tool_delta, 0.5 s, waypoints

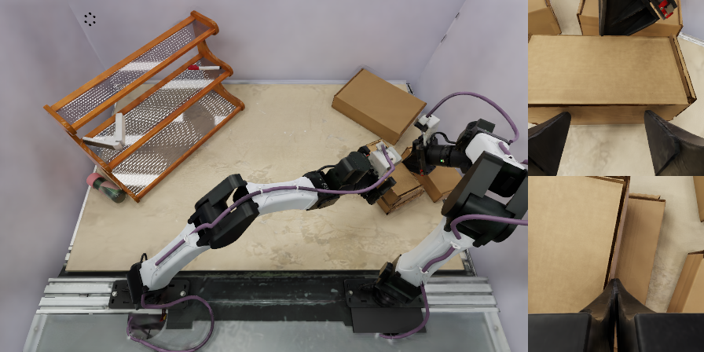R 419 774 471, -58 65 50, 76 19 63, 0. L 325 762 415, 84 34 43, 46 -1 -89, 77. Camera 861, 0 88 48, 100 -1 0

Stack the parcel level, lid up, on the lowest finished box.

R494517501500499499500 L486496519501497501499
